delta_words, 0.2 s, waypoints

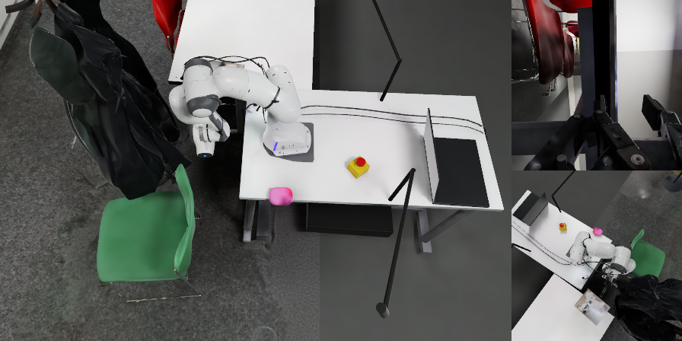R -246 1602 1237, -1 1 100, 4 -100 1, 45. Camera 1611, 0 89 46, 100 0 0

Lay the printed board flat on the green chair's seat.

R right 6 down 5 away 5 cw 2 tipright 2 close 1
